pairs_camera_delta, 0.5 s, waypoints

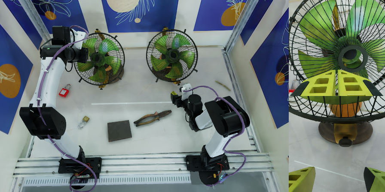R 191 -25 1039, -27 -63 73, 96 -26 13, 57. L -284 -199 899, 17 -20 96, 97 19 -13, 0. Camera 962, -2 -51 -86

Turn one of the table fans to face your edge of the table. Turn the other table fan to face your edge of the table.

R: position x=-6 y=-45 z=+6 rotation rx=+5.8 ry=-0.7 rz=+3.4 grip=+1 | L: position x=+0 y=+0 z=+1 rotation rx=-0.7 ry=-0.3 rz=+0.5
